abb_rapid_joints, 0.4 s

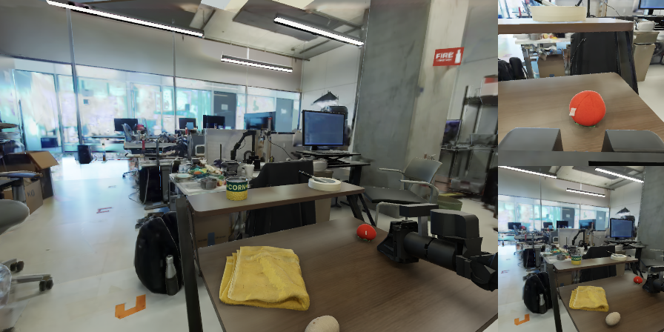R joints -9 184 144 29 0 0, 728 -118 8, 97 -15 -21, -16 -99 -1, 9. Camera 361 471 342, 90 -40 -18, -40 -92 3
MoveAbsJ [-9.3,184.3,143.7,28.6,-0.2,0.2], vmax, fine, tool0;
g_MoveTo 9.1;

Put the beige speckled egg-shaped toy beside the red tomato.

MoveAbsJ [-9.3,169.1,129.2,23.4,-0.2,0.0], vmax, fine, tool0;
g_MoveTo 49.0;
